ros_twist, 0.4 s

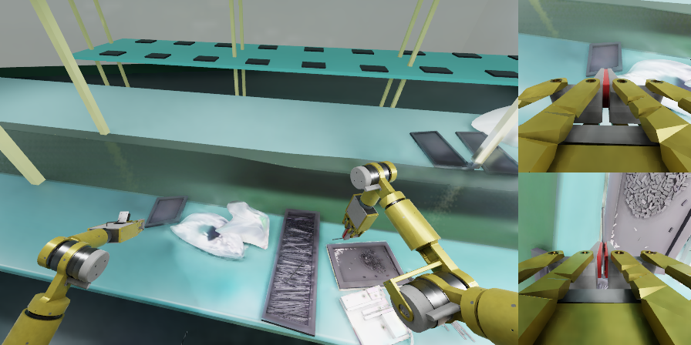R 561 -341 80, 6 4 -100, -98 -19 -6, 3. L 556 426 170, 73 2 -69, 1 -100 -1, 0. Base. Camera 59 1 838, 76 0 -65, 0 -100 0

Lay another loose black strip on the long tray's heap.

right_twist: {linear: {x: -0.057, y: 0.307, z: -0.060}, angular: {x: -0.06, y: 0.07, z: 0.94}}
right_gripper: {position: 0.002}
left_twist: {linear: {x: 0.000, y: 0.000, z: 0.000}, angular: {x: 0.00, y: 0.00, z: 0.00}}
left_gripper: {position: 0.000}
cmd_vel: {linear: {x: 0.000, y: 0.000}, angular: {z: 0.000}}
